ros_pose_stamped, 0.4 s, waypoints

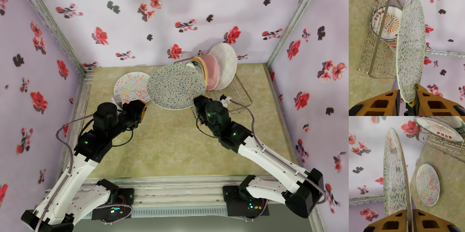R 329 -84 294, 88 33 -34, -27 -24 -93, 4. L 281 123 332, 74 -57 -35, 26 -24 93, 16. Camera -109 6 982, 47 0 -88, -2 -100 -2
right_pose: {position: {x: 0.3287, y: -0.0841, z: 0.2941}, orientation: {x: -0.703, y: 0.421, z: -0.357, w: 0.447}}
right_gripper: {position: 0.0038}
left_pose: {position: {x: 0.2810, y: 0.1226, z: 0.3322}, orientation: {x: 0.743, y: 0.353, z: 0.259, w: 0.505}}
left_gripper: {position: 0.0155}

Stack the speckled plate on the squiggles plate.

right_pose: {position: {x: 0.3297, y: -0.0842, z: 0.3027}, orientation: {x: -0.691, y: 0.423, z: -0.363, w: 0.461}}
right_gripper: {position: 0.0000}
left_pose: {position: {x: 0.2822, y: 0.1229, z: 0.3317}, orientation: {x: 0.743, y: 0.353, z: 0.261, w: 0.505}}
left_gripper: {position: 0.0156}
